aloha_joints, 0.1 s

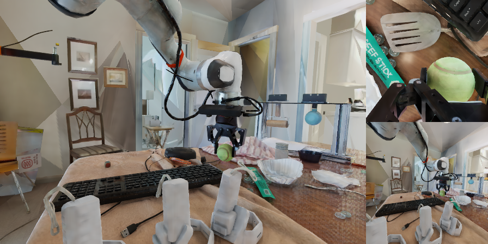R joints 7 49 -8 -75 8 126 -18, 754 29 75, 5 3 -100, -26 97 2, 63. Camera 186 -389 246, 65 75 -9, 76 -65 2
[0.127, 0.855, -0.136, -1.314, 0.138, 2.195, -0.306, 0.72]

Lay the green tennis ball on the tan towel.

[0.138, 0.814, -0.146, -1.354, 0.126, 2.193, -0.298, 0.26]
